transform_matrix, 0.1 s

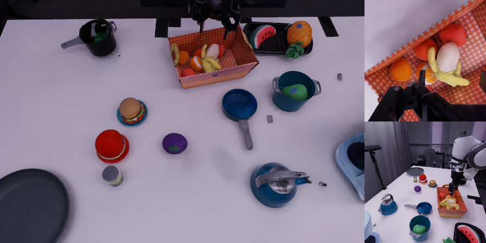R 472 -35 146, -2 -1 -100, 36 93 -2, 74. Camera 1074 -137 721, -45 0 -89, 1 100 0
matrix: -0.934 0.358 -0.016 0.472 0.358 0.934 -0.013 -0.035 0.010 -0.018 -1.000 0.146; gripper: 0.074

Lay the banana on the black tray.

matrix: -0.939 0.343 -0.031 0.474 0.343 0.939 0.005 -0.037 0.031 -0.006 -1.000 0.109; gripper: 0.073
